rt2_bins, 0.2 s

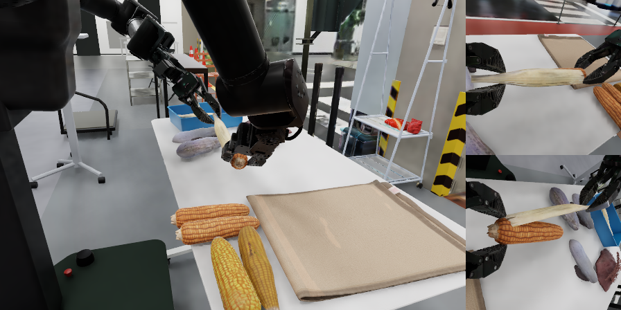R 411 -182 93, -1 74 -68, 94 -21 -25, 43. L 405 35 145, 53 -53 -67, -71 17 -69, 18. Camera 189 -874 426, 26 88 -40, 96 -28 0

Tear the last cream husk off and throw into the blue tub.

0 128 128 128 128 128 128 165 120 130 137 135 125 135 214
